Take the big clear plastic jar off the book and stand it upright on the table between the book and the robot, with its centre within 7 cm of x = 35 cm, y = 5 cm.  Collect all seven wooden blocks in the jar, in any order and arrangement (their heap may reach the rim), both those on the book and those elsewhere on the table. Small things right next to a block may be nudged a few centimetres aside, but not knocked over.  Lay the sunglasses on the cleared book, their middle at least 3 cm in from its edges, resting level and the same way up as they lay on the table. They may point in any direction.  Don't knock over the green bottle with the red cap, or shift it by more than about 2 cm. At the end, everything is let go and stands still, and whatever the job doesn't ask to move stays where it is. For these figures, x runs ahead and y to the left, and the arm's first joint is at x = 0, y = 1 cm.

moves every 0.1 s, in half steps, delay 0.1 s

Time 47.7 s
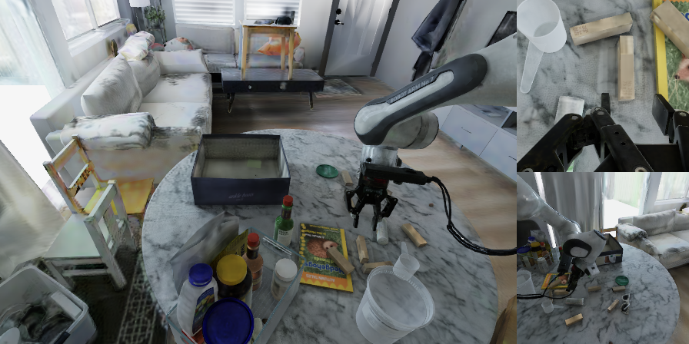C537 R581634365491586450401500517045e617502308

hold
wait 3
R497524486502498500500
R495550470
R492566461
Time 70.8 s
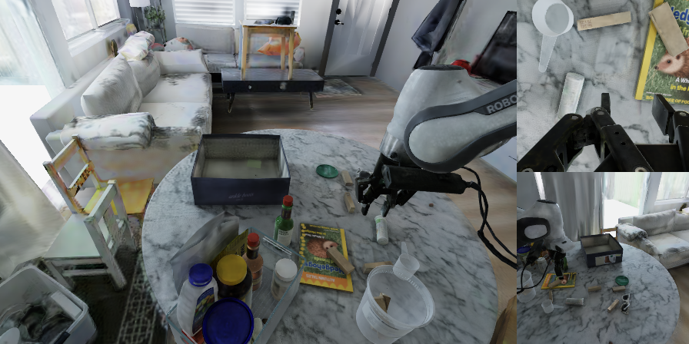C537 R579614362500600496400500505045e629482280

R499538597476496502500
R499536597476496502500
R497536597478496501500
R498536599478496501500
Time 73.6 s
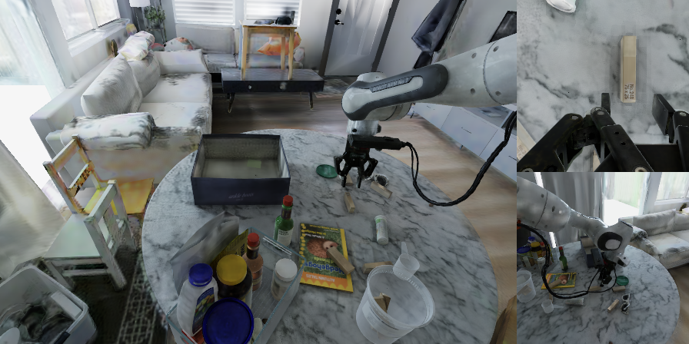C537 R584634409499594466400500504045e619525325

hold
hold
hold
R502496500
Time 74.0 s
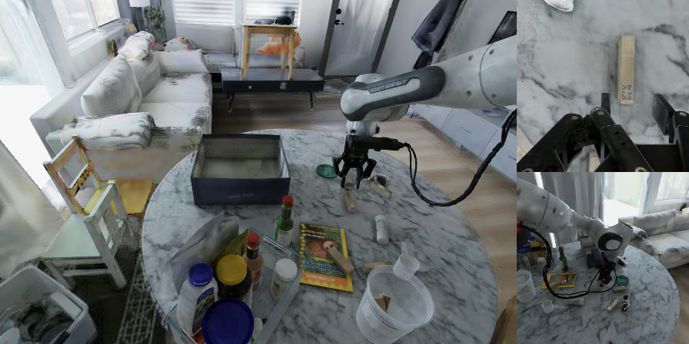C537 R584634409499594466400500503045e619527326

R502498500
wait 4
R499526488
R499554480
R498572474
R498564482502500501460
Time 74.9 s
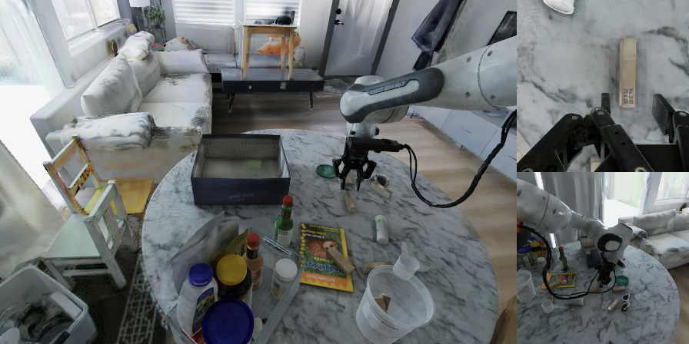C537 R584637407499593465400500503045e619527326

R498546490504500501460
R498526499504500501460
R497512503504500501466
R497510505505500503475
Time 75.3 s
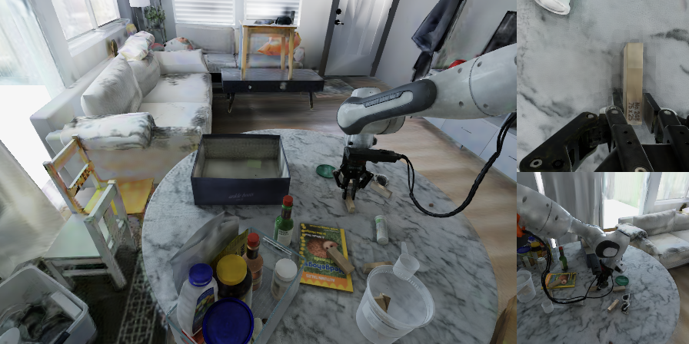C537 R584643405500593464400501503020e618528326

R497510505505500503484
R497476503505500503486
R496444501506500501486
R496408483509500502486
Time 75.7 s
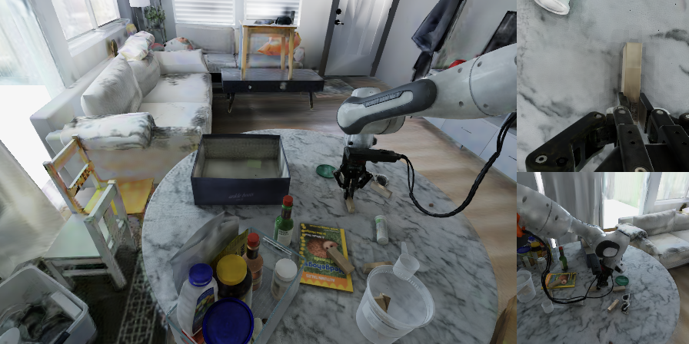C537 R584642405500593464400501503014e618527325

R494380460508500500490
R496370427508500500490
R499370403508502498490
R500378385510502498490
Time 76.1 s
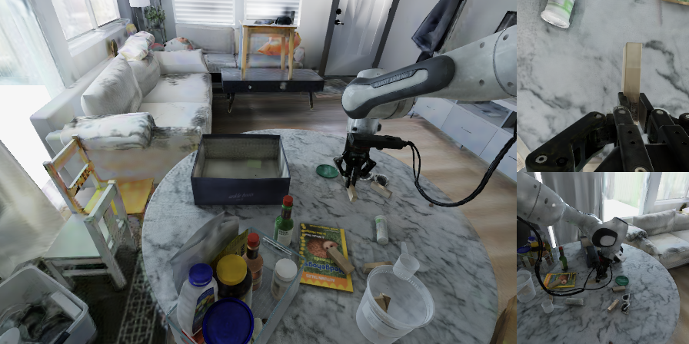C537 R581628404499594467400499501014e619517320

R501388378512504497490
R503402370514504499490
R504412365516504498490
R506432367516504496490
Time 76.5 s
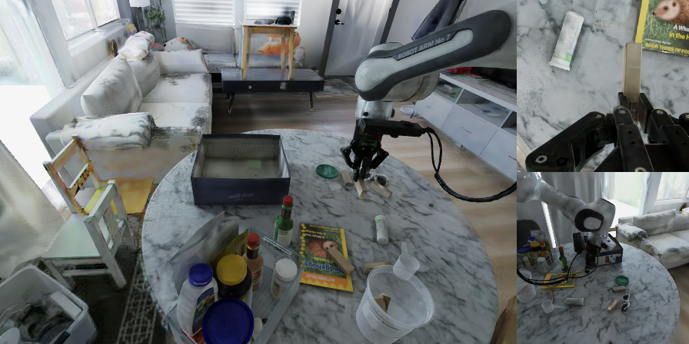C537 R579611390498595470400499501014e621500307

R508446372516504496490
R510458380516502496490
R509472385516502496490
R507480387516502496490
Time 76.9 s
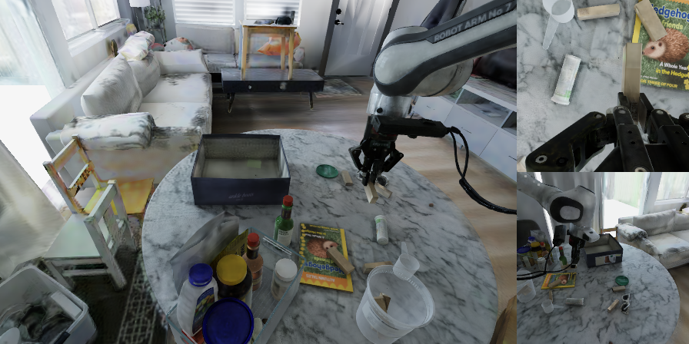C537 R577602373498596473400499502014e625488292

R505484387517502496490
R505490387517500496490
R505494387518500498490
R505498387518500498490
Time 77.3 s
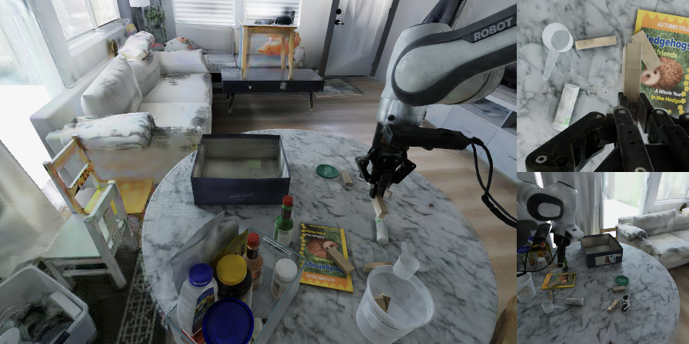C537 R575599357499597476400499502014e630481279

R506500389518502498490
R506500389518502498490
R506500391518502498490
R507500393518500498490
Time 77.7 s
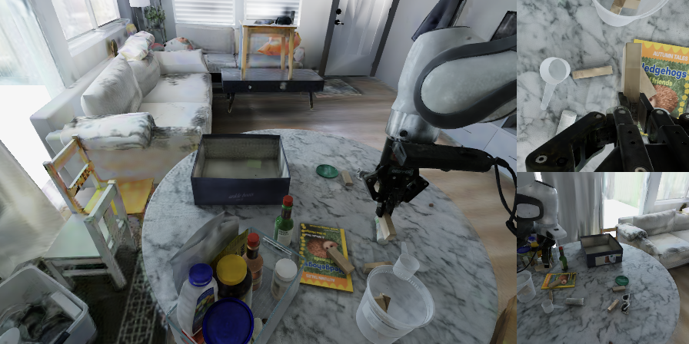C537 R574599343499598479400499502014e634478269

R507500393518500498490
R507502402518502500490
R508502426516502500490
R509506438516502500490
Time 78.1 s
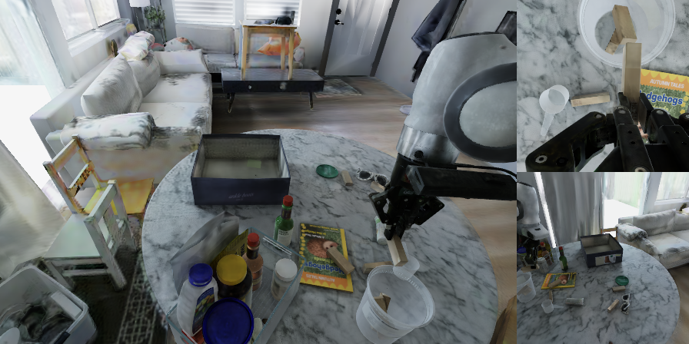C537 R573599329500598482400500502014e639476259

R507508447515502501490
R507512453515502501490
R504512458513502501490
R503510464513502501490
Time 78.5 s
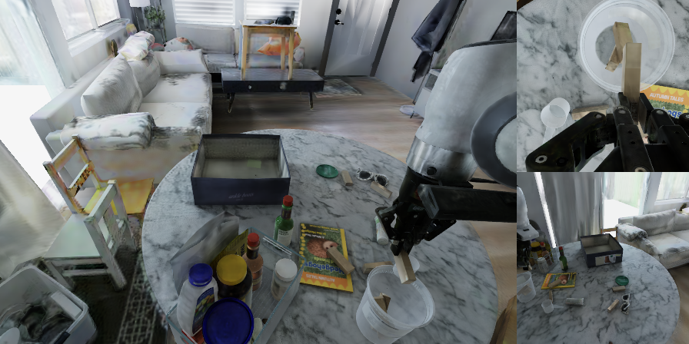C537 R573600321500599485400501501014e643476253

R503508470511504501490
R504508474511504501490
R504508474511504501490
R502508477511502501490
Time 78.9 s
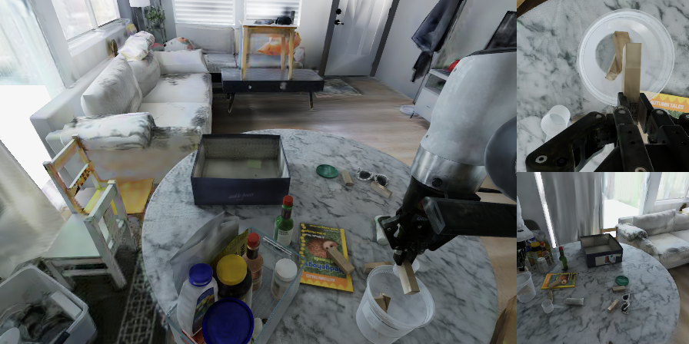C537 R572600317501599487400501502014e644476250

R502506477509502504490
R502506483509502504490
R503504489509502504490
R504504493509502502490
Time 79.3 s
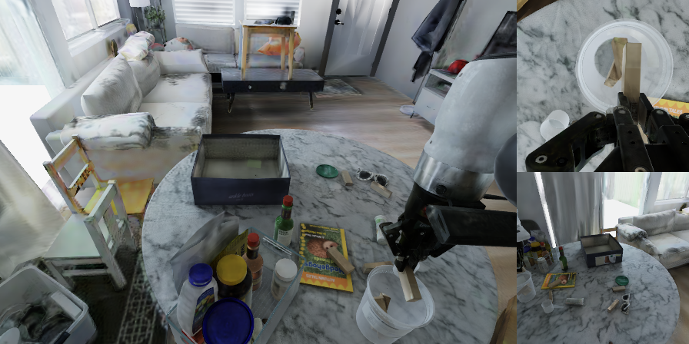C537 R572601314501599487400501502014e645476249

R505504495509502502490
R505504495509502502490
R505504495509502502490
R505504495506502501490
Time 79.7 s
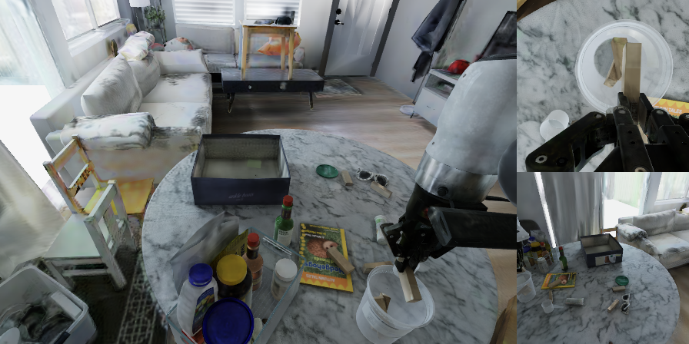C537 R572601314500599489400500502014e646476248

R505502497
R504500501
R503500503
R501500506
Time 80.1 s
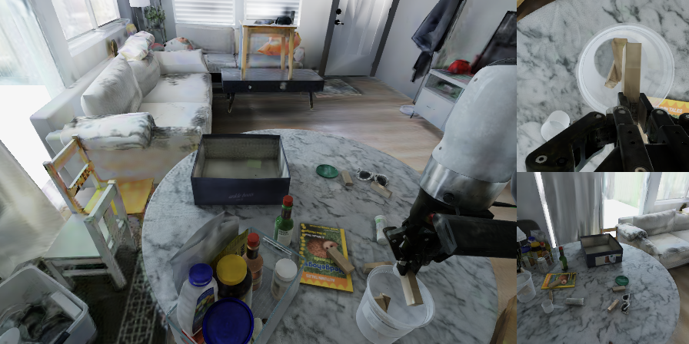C537 R572601313499600491400500503014e647476246

R501500506
R501500506
R501500506
R501500504
hold
